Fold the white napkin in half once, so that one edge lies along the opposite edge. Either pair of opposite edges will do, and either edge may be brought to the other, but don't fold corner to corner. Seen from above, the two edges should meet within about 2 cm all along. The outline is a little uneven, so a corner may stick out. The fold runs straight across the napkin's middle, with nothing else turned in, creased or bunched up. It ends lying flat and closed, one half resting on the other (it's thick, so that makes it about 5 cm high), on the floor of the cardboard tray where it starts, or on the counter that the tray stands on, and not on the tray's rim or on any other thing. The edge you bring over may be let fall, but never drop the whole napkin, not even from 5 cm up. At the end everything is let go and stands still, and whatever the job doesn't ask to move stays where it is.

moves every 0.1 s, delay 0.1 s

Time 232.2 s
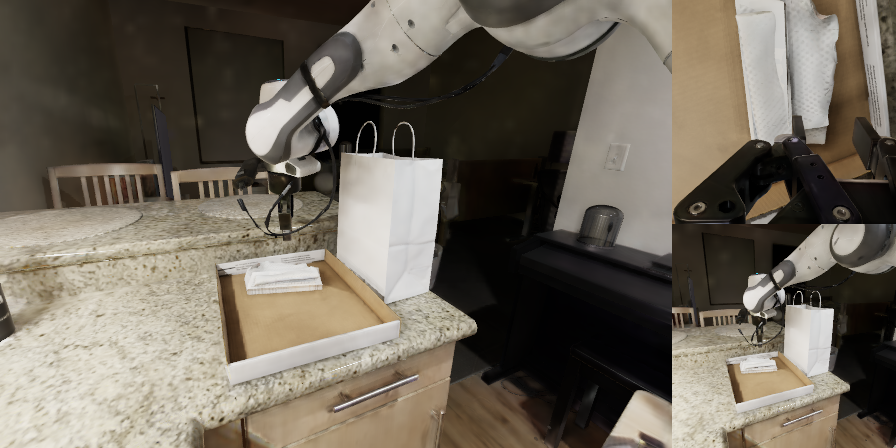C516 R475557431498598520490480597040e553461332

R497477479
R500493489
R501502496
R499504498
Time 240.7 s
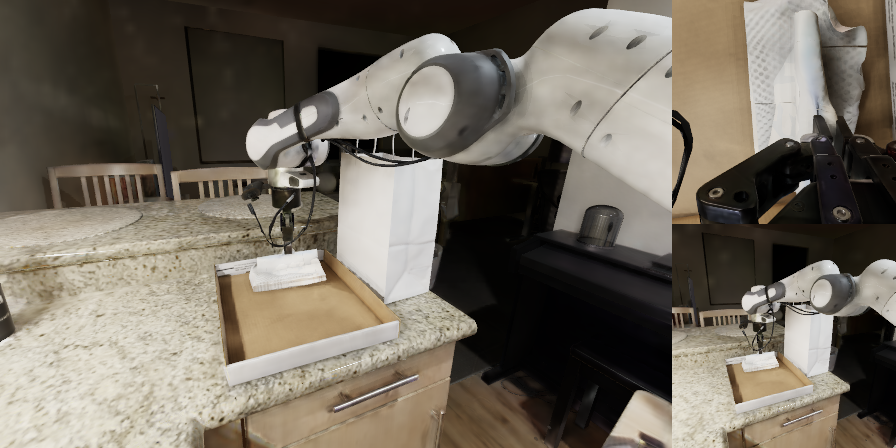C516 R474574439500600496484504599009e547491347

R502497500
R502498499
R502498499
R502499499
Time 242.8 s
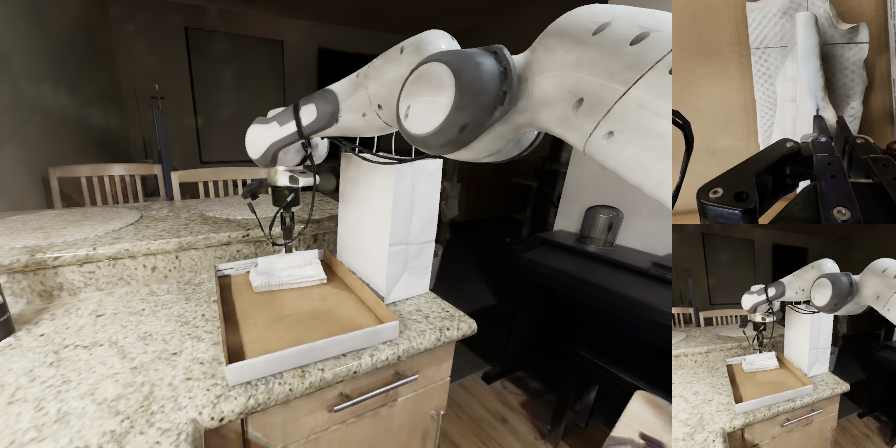C516 R475573438501600496483504599009e547490347

R499500502
R499500502
R499501505502501501514
R498501507504501501500
R497502511506500502510
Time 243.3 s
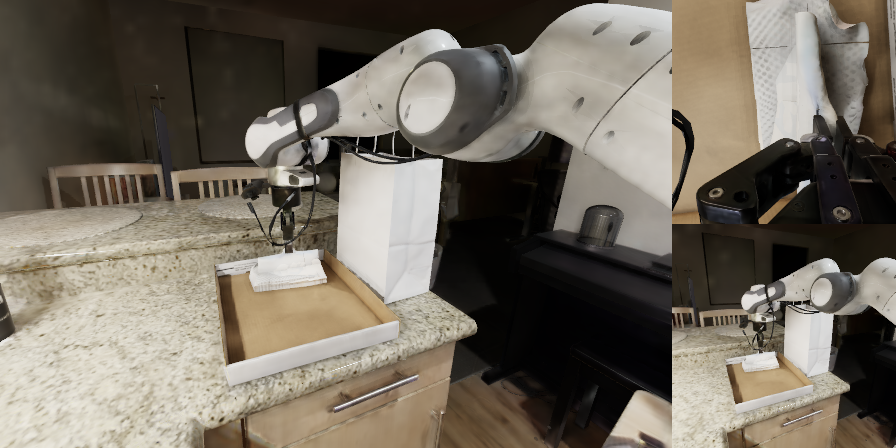C516 R475573439501600496484504599013e547490347

R497502513508500502500
R497502516509500502504
R497502517510500502506
R497499516510500501508
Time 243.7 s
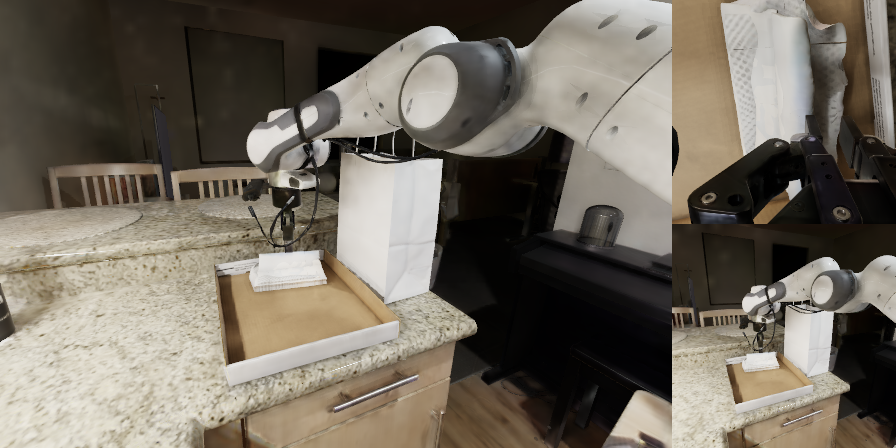C516 R474574443499600503484497599023e547488346

R497496514510500501500
R497485509509500501508
R497476505508500501505
R496463496507500501508
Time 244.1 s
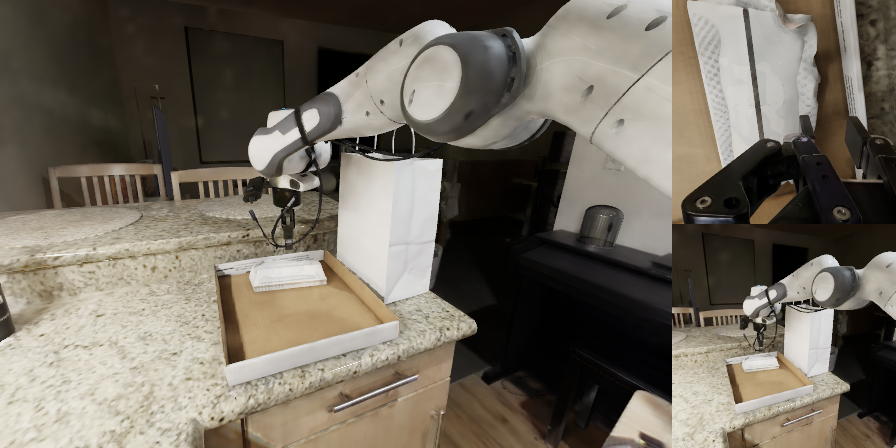C516 R473572447498599512484488598031e547485345

R494455488507500501500
R495451476505500501505
R496451466503500500500
R499456459
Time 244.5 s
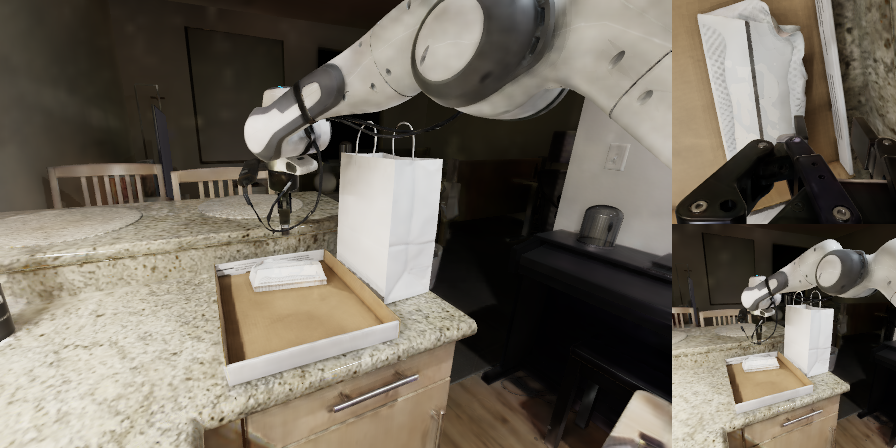C516 R471559444497598518485482597039e549475341

R501460455
R503474466
R503487478
R503497489
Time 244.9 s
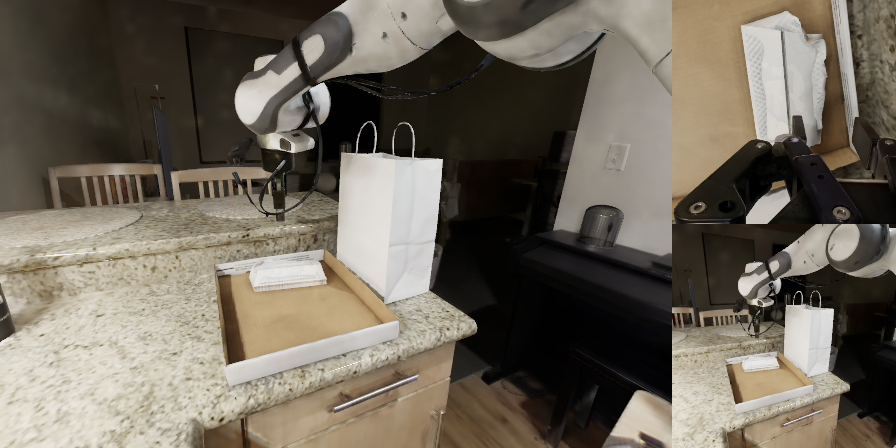C516 R471547434497598518485482597040e551464334

R500503497
R498503501
R496501503
R496498503
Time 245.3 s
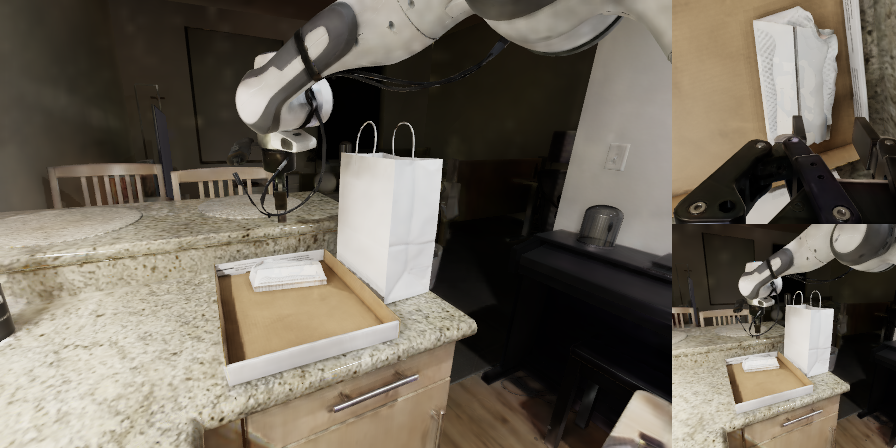C516 R472548431498598518485482597040e553461332

R496497503
R497497502
R497498502
R498498502
R498498502
